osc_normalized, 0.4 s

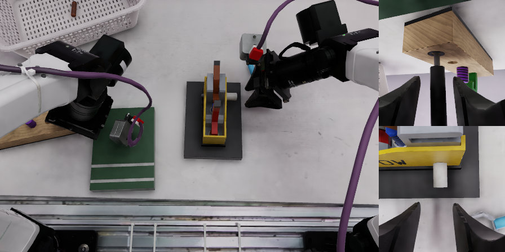R 309 -103 61, 1 79 -61, 100 -5 -4, 36. L 267 291 66, 11 41 -90, -96 26 0, 38. Camera -3 17 690, 36 1 -93, 1 -100 -1

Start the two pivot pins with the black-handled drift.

[0.001, 0.001, 0.000, 0.005, -0.006, 0.001, 0.14, 0.000, 0.000, 0.000, 0.000, 0.000, 0.000, 0.11]
